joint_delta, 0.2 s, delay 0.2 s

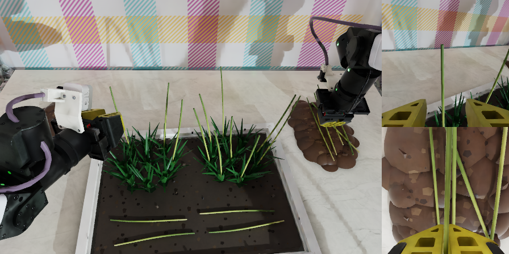R joints -4 129 108 -58 -1 -3, 479 -337 49, 18 0 -98, -2 -100 -1, 1. L joints -19 83 29 44 7 -9, 388 152 168, 88 -43 -19, -39 -90 19, 35. Camera -30 -1 585, 68 -1 -73, -1 -100 0

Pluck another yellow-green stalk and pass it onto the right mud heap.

R500500500500500500499 L496549535513493498501
